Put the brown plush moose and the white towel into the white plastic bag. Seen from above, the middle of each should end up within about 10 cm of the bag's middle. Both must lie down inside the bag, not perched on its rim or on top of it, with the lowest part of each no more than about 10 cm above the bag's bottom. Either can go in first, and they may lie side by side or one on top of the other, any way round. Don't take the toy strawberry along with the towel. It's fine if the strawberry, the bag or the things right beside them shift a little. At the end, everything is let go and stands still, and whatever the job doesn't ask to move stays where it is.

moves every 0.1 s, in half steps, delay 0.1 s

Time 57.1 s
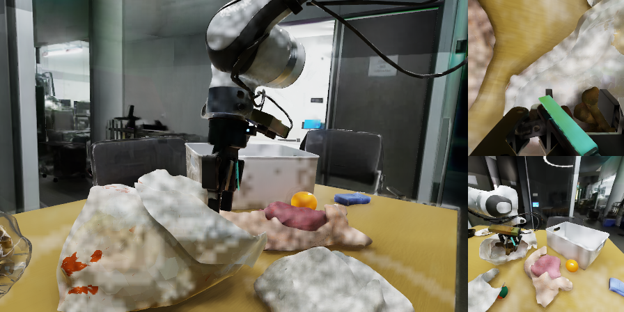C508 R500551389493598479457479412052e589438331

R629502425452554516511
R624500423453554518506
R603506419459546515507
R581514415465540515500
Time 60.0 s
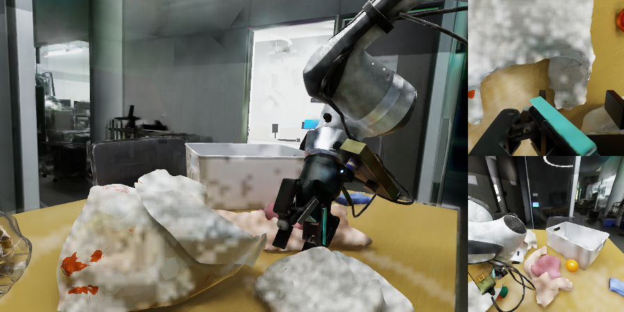C508 R526560364461579453430441460065e609436318

R486562467
R491552473
R497536484504498498460
R500524489504498498460
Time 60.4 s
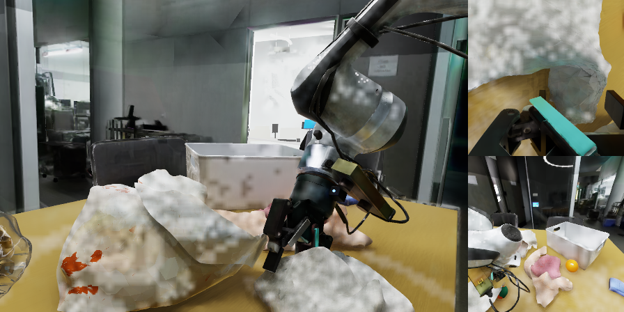C508 R523567360461579452430441460063e605436322

R503518492504498498460
R504514494504498498460
R504514494504498498460
R504514494504498498460
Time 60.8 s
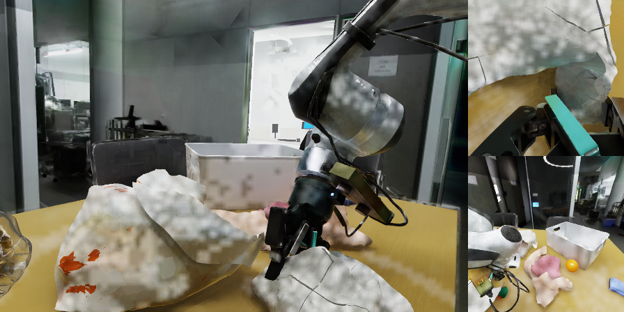C508 R523568360461579452430441460042e604436322

R506512493502500499460
R506512493
R507508495
R507506497
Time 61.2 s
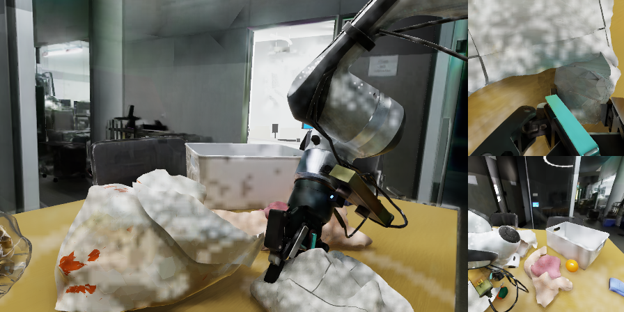C508 R522569359462580453430442459042e604436322

R506504499
R504502500
R515480511
R525458522
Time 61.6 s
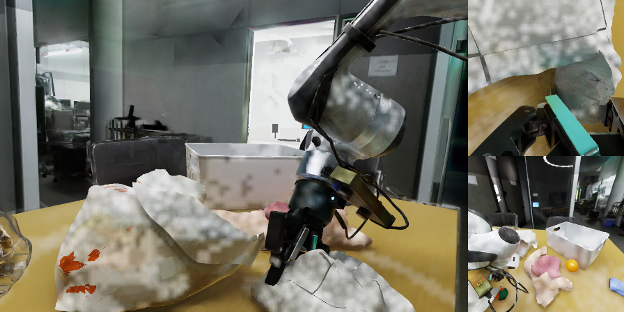C508 R523569359462580453430442459042e605436322

R530418524504498494490
R530382524507496491490
R519340518511496485460
R509314511515496478460
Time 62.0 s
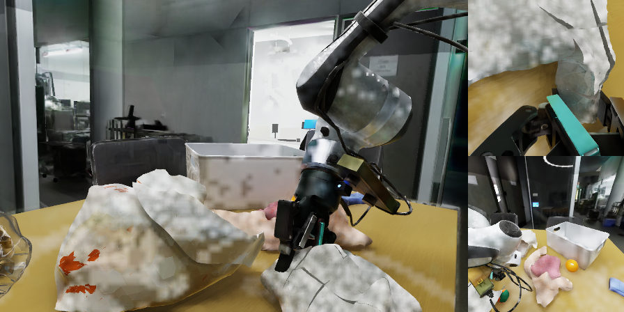C508 R527563362465582454429445456040e609436317

R501322508519480479460
R499340509519462479490
R492378512518434481490
R486408519518412481490
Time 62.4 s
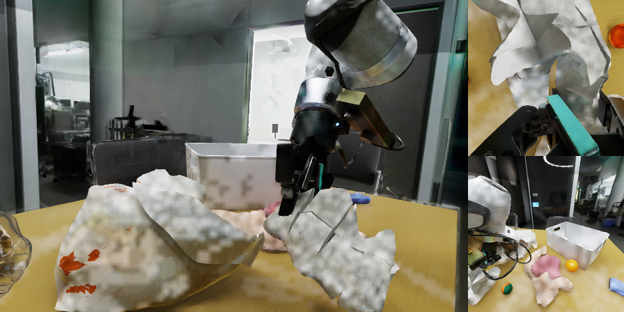C508 R526541363477588459433455440040e616438307

R475428524517394484490
R469440529515386485490
R466442532514382483490
R465440535516382482490
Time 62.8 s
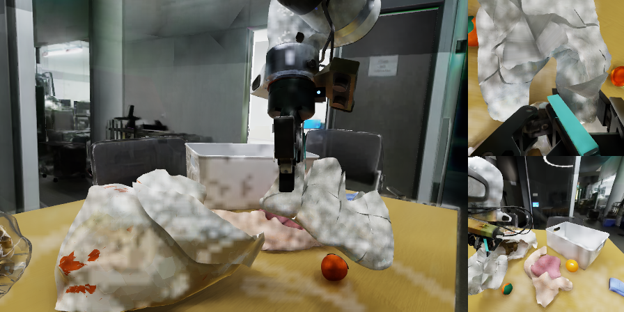C508 R524532364502594465472466410039e611437313

R466442536516382487490
R467446536515382489490
R470454537511382495490
R474462535510382498490
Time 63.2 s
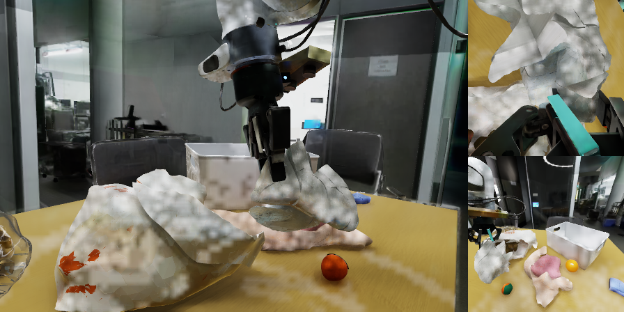C508 R518528366522596481531475408039e603436319

R476468536509382501490
R472470536509382505490
R467474536509382507490
R467476536508382509490
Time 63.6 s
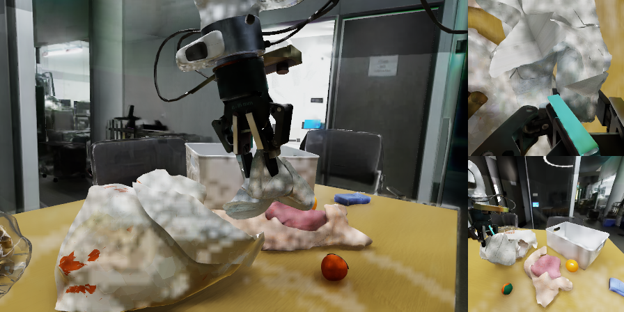C508 R513527369527596499580478444039e602436319

R472480531508382509490
R478478529509382511490
R482476529510382513490
R484476529508380514490
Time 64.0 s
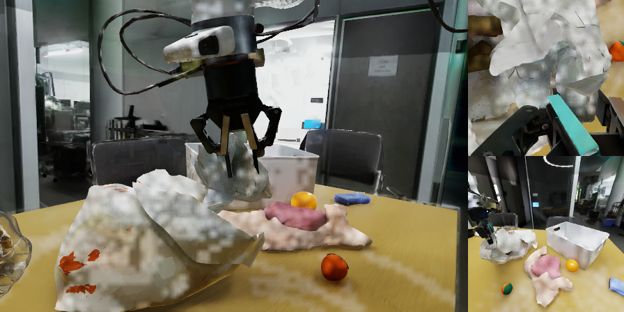C508 R507528372518597515598482502038e604436319

R494474522507418512490
R504476515506454508490
R507476512505480507490
R506476513506492504490
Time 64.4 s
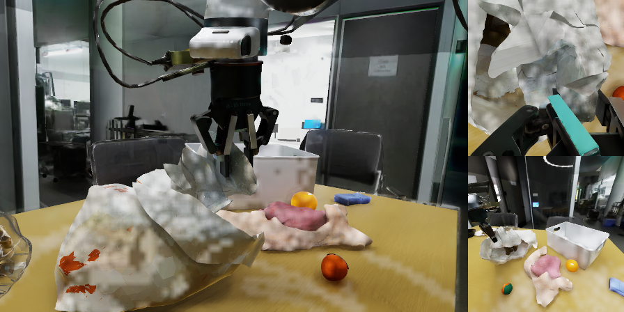C508 R504527374506598521590485541038e610436318

R506476513506498504490
R504476514504500505490
R505478511
R503484507
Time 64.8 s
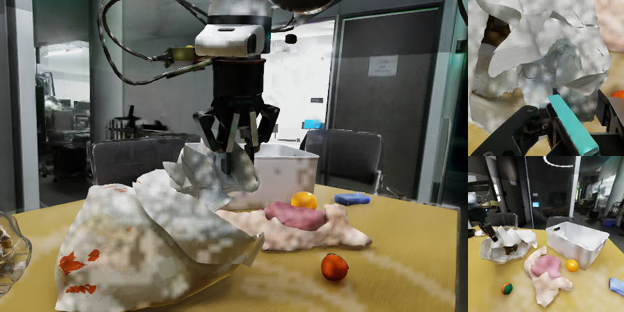C508 R505526375505597523589486544038e612437318

R502492504
hold
hold
R502504499
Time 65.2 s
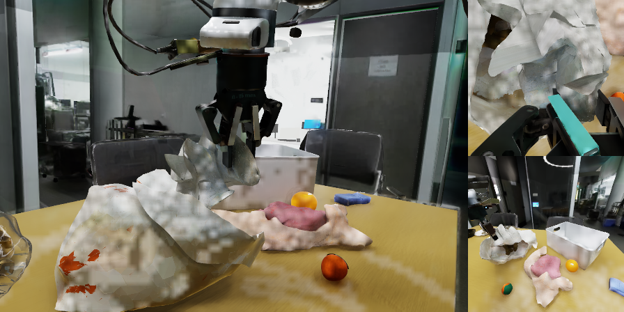C508 R505524375503597523589487544038e614437318

hold
hold
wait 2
R494534501502500495490
R488568503502500490490
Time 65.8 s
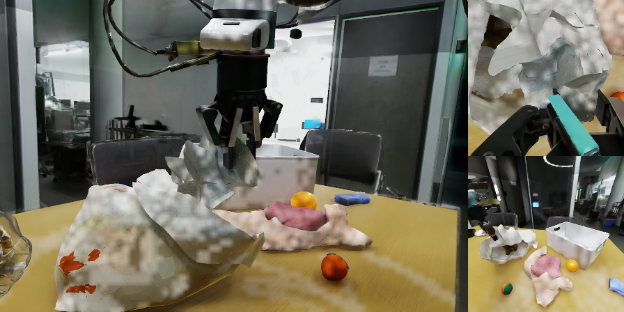C508 R505525375504597523589486544038e613437318

R483594501503500488490
R477608501504502485490
R474602500506502484490
R471592499507502486490
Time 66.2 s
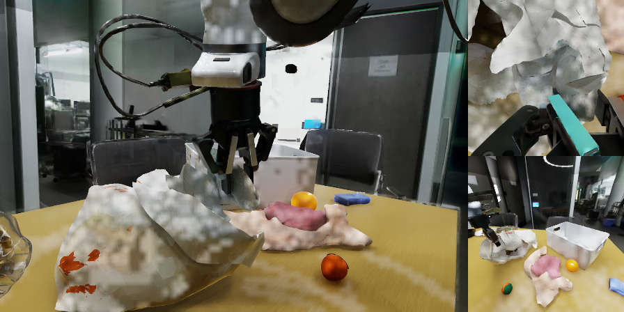C508 R505536376510596525588480544038e607436320

R469576498506504489490
R468564496505504491490
R468554496506504493490
R464548498504502494490
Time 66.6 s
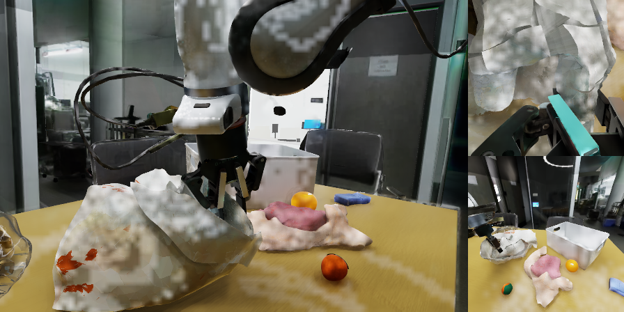C508 R503548375516595527586473543038e597436323

R470534500503502497523
R475524502502502499523
R479518502502502499523
R484514503500502500516
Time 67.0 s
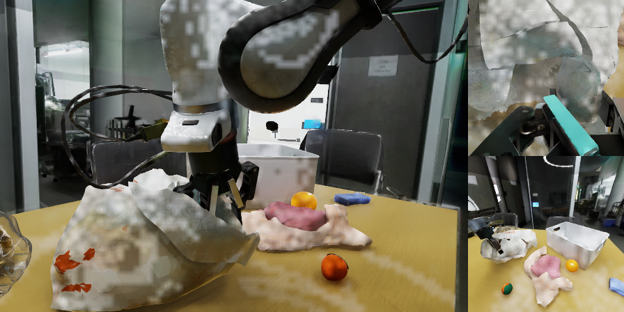C508 R501552375517594529586471542049e593436324

R486510502500502500507
R486506502
R486504502
R488502503
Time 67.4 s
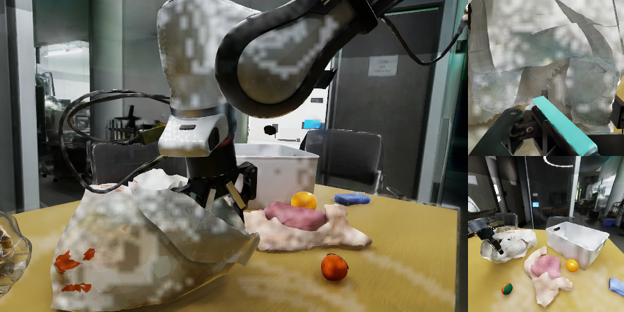C508 R500553375518594529586471542061e591437325

R493502503
hold
hold
hold
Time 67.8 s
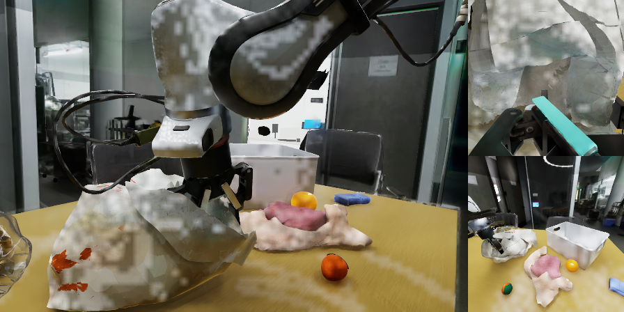C508 R499554375518594529586471542061e590437325

hold
hold
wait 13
R503468497494498507500
R501436497487496516500
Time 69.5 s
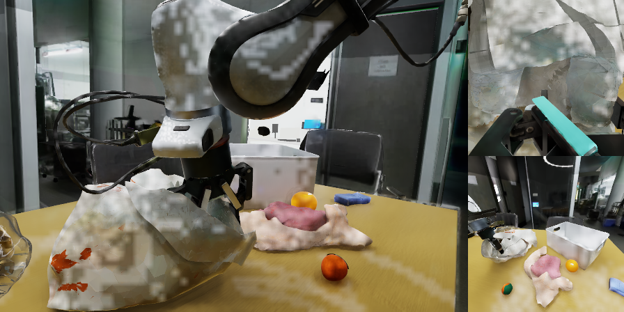C508 R499554375518594529586471541061e590437325

R508398499484496520500
R517372504485494522500
R532354508489496515500
R545348505491496510500
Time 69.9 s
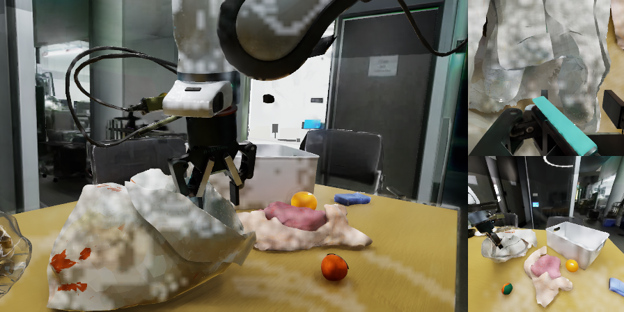C508 R498541376508597523588482544061e599436322

R538390501493496505500
R527436497494496501500
R517476495494498496500
R511496495495498493500
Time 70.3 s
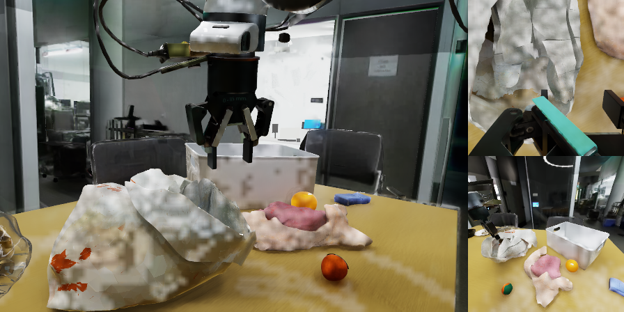C508 R502525376503597523589487545061e610436319

R509502496495498493500
R507502497496498495500
R504500498496500495500
hold
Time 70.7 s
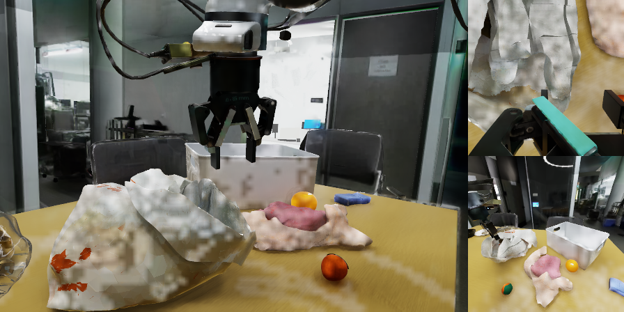C508 R503525376504598522588486545061e610436318

R497496499
R495496498
R496498500
hold
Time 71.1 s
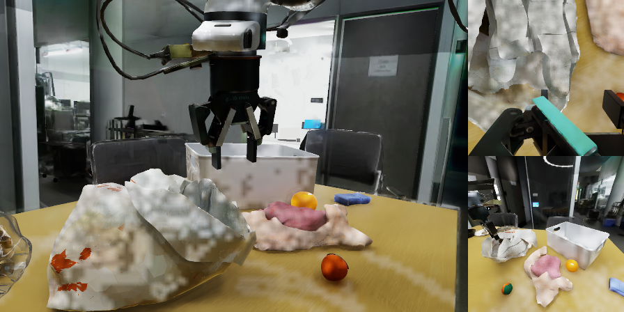C508 R503525376505598521588486545061e610436319

hold
hold
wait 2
R497534499506502493506
R493568499512504486506
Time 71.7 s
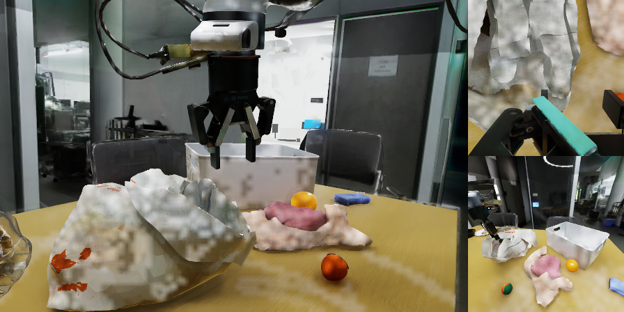C508 R503525376505598520588486545061e609436319

R492598501516506480508
R491614504520506476500
R492610508519506479500
R493602509519506483500
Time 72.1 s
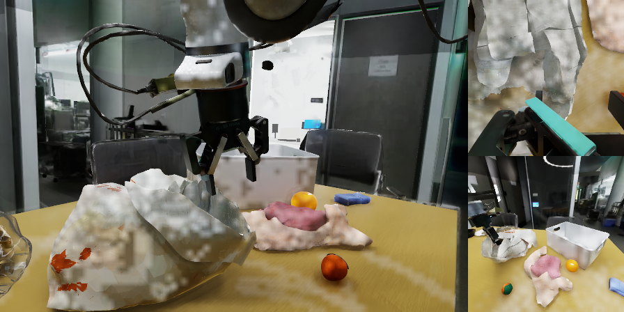C508 R503537375517596524586474543071e600436322

R495582513516504491500
R496568517514502496500
R498554516512502502500
R500546515510500504500
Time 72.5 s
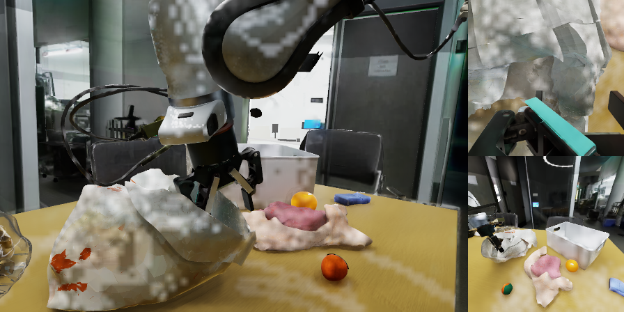C508 R503550376526592528584464541071e591437325

R501534513509500505460
R503524512507500506460
R502516510506500508460
R500510511506500508460
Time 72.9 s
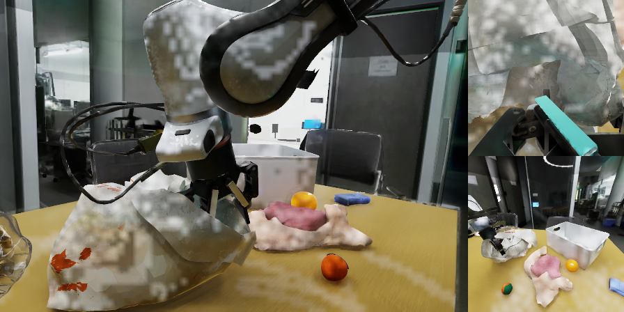C508 R503554377527592529584463540053e588437326

R502510510508500508460
R503510507508500508460
R503510507508500508460
R504508505505500507460
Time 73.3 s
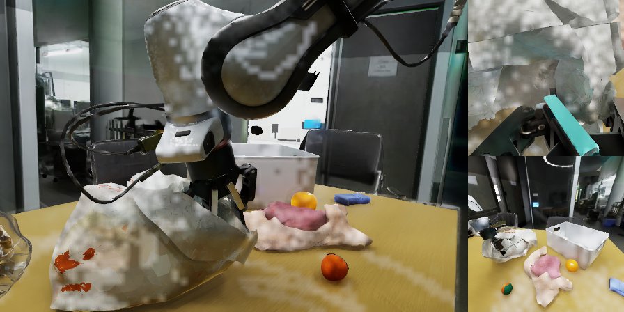C508 R503554378526592530584463540044e588437326

R507506501
R506506499
R506504499
R503490497498500505490
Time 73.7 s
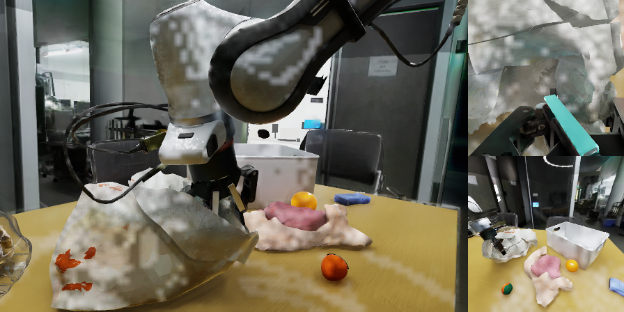C508 R503554378524592531585465539044e589437326

R500474496495500509490
R496458495492498512490
R492448491489496515490
R486438487484494520490
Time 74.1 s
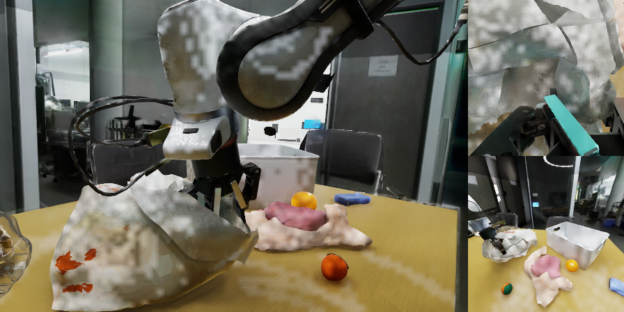C508 R503553379520593531586468539044e592437325

R483434486482492523490
R488446488486492517490
R492462492489492511490
R496478491492494506490
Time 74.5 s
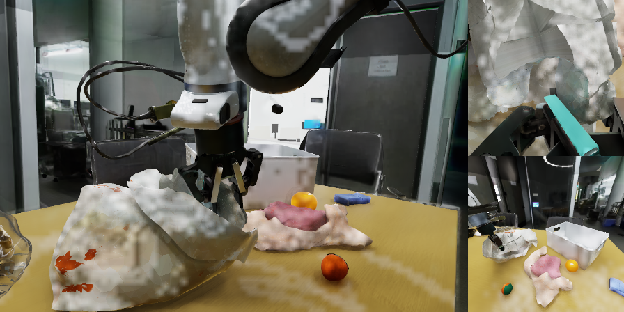C508 R501546378512596527589478541044e598436323

R494488492493494503490
R494490492493494503490
R493488494493494503490
R494488496494496502490
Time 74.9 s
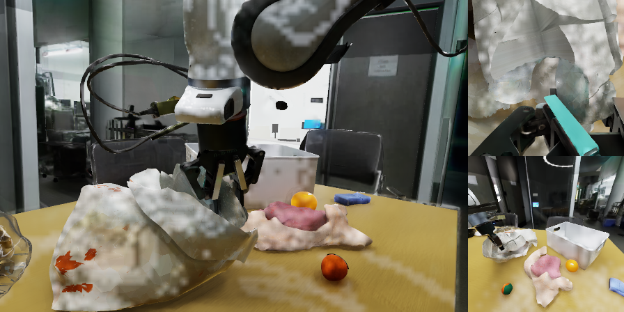C508 R501545378510596526588480542044e599436322

R496490495
R496492495
R496496495
R497498497
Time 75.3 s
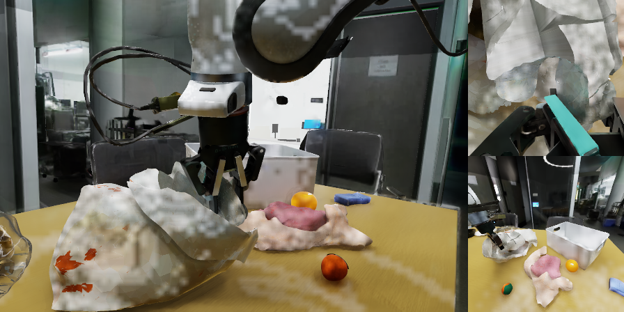C508 R501544377508597524588482544044e600436322

hold
hold
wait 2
R496518500499502494490
R490536498498502490490
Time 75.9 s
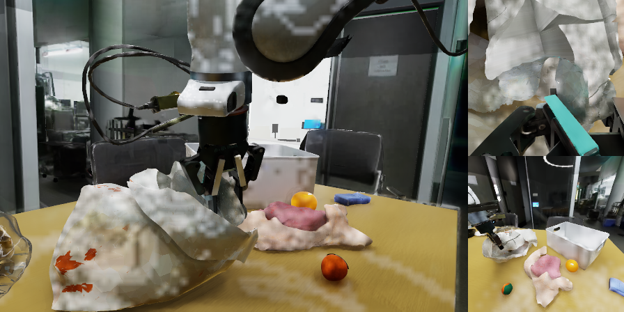C508 R501544377508597524588482544043e600436322

R483548496495502489490
R474552496495502489490
R468546496496504495490
R464540496496504500490
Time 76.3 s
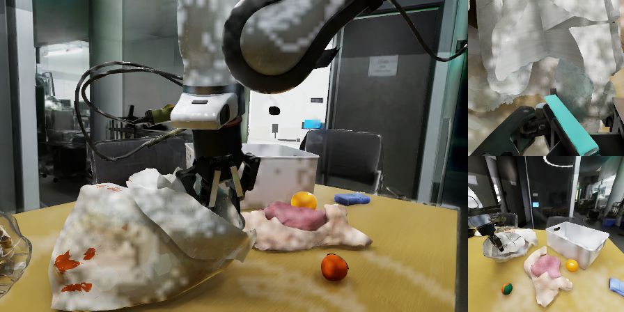C508 R500549376512597522587479545043e596436324

R464538496499504507490
R464540498499504513490
R473532498501504513490
R484524498501504508490
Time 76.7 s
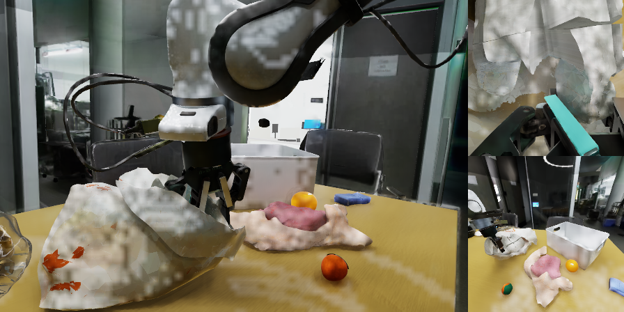C508 R495553376510597521587482545043e591437325

R495520498501504506490
R498516496502504504490
R498516496502504504490
R498516496502504504490
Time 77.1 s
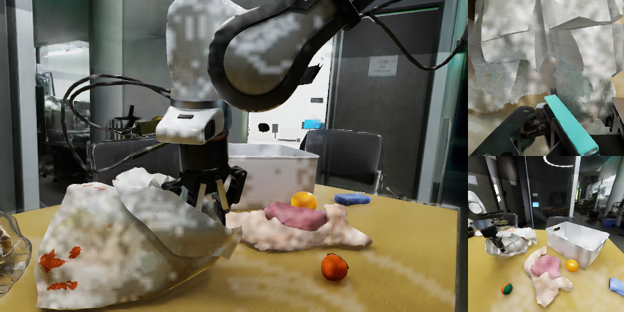C508 R494554376508597521587483545043e590437326

R501514497
R502512499
R504508500
R504506500
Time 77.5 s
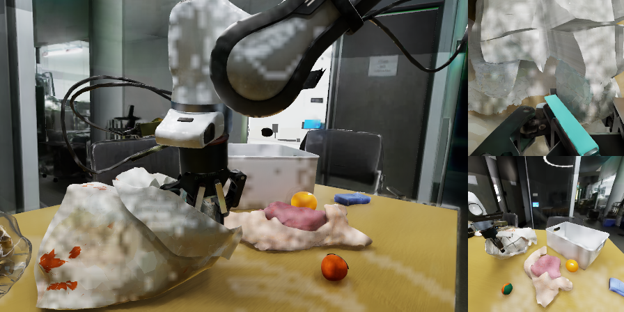C508 R493555375506598521588485544043e590437326

R505506502
R505504502
R505504502
R503502501
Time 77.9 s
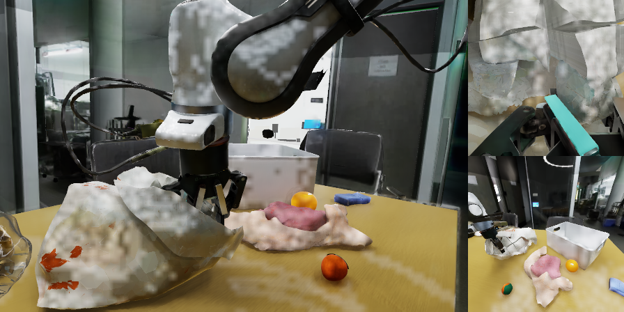C508 R494555375506598521589485544043e590437326

hold
hold
hold
hold
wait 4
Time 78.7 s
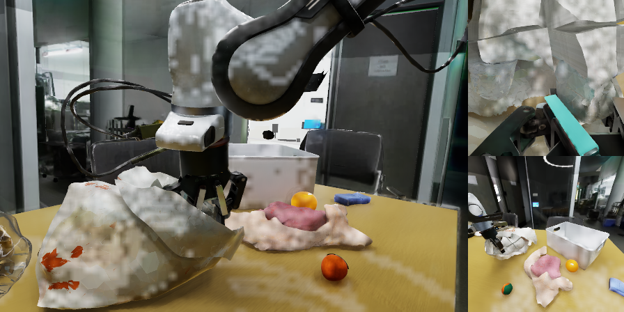C508 R494556375507597521588484544043e590437326

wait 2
R503500501500500500518
R503500501500500500518
R502500499500500500518
R498498501500500500511
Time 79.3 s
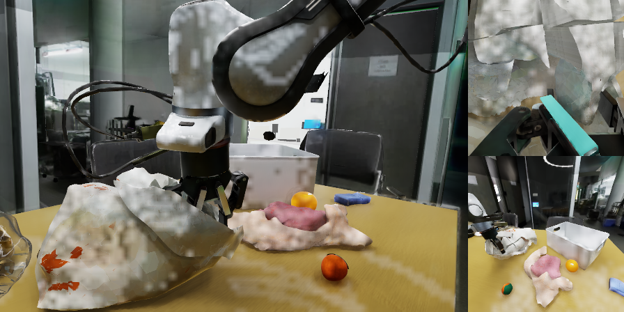C508 R495556375507597521588484544055e590437326

R492490501
R490488502
R490488502
R490488502
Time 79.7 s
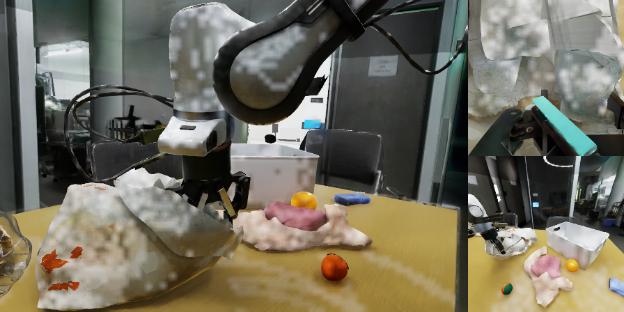C508 R495557375508597521588483544061e590437326

R492490501
R496492500
R499496498
hold
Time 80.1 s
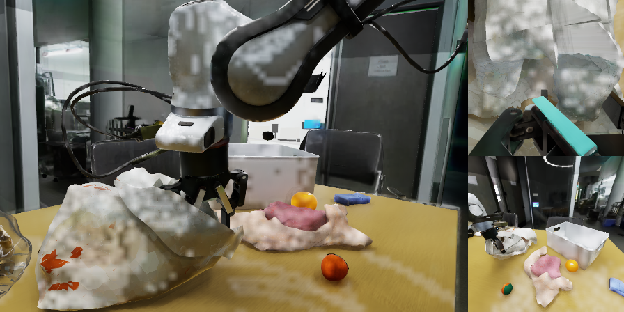C508 R494556376507597521588484544061e590437326

hold
hold
hold
hold
hold
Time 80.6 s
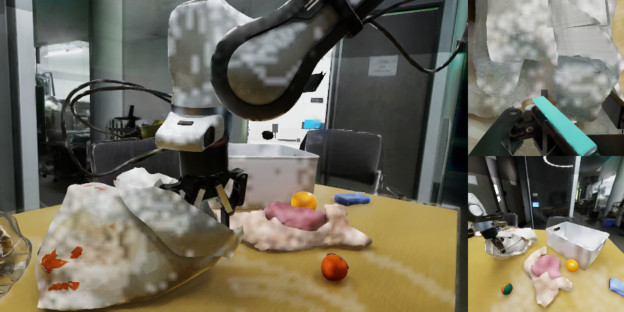C508 R494556376507597521588484544061e590437326

hold
hold
hold
hold
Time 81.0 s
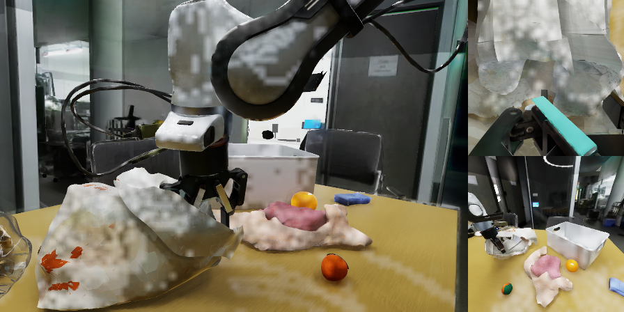C508 R494555376507597521588484544061e590437326

hold
hold
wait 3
R511506489486500504500
R517512478474498505500
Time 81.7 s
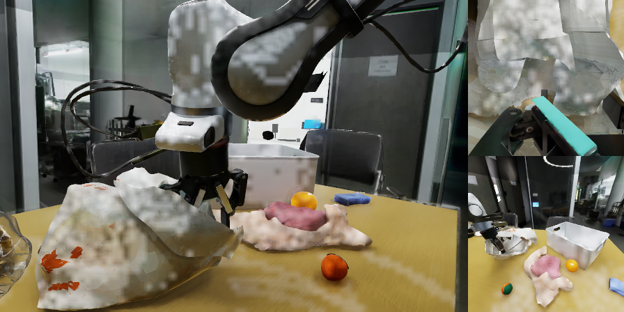C508 R494556375507598521589484544061e590437326

R523514473470498506500
R529512477472496505500
R535506481480496504500
R540504481486496504500
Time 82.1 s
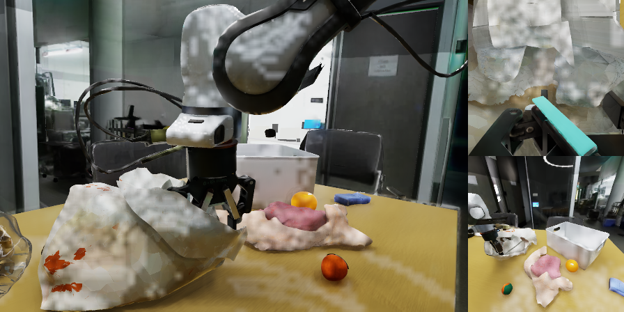C508 R497558372506599509589491544061e592437326

R544502481491496504500
R547500482493496503500
R534500488494496502500
R521498493495496504500
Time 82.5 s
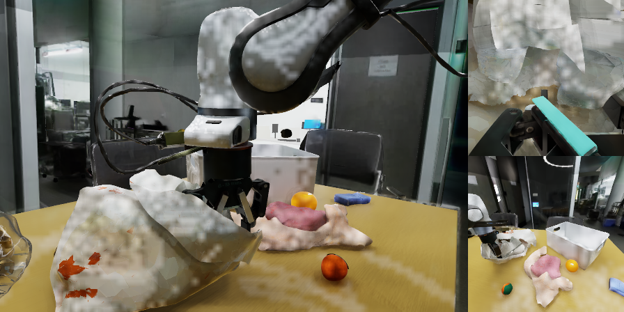C508 R503558369506600506589492545061e597436324

R510498498495496504500
R503500501495496504500
R499500503495496504500
R498502501495496504500
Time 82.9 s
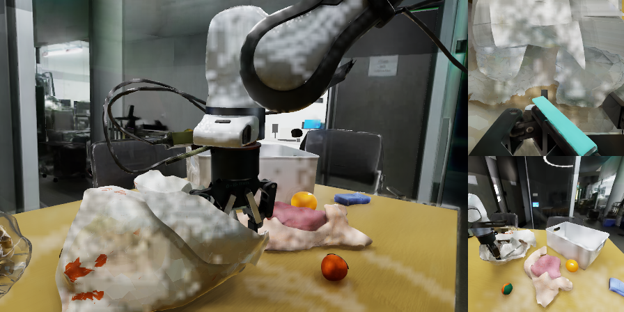C508 R505558368505600506589493545061e599436323

hold
hold
R496500502
R494500501
